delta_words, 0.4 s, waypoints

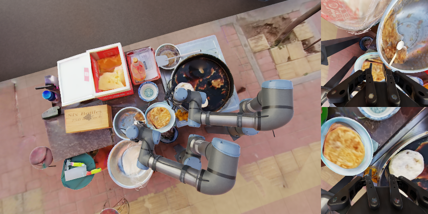R 114 1133 208, 0 100 -1, 46 1 89, 44. L -112 1113 25, 18 98 12, -73 6 68, 34. Camera 1250, -1 99 16, 100 1 0

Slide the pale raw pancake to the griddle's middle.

R right 52 down 9 tipnear 4 cw 55 open 1 L left 43 down 3 away 23 tipaway 5 cw 20 tipright 6 close 1
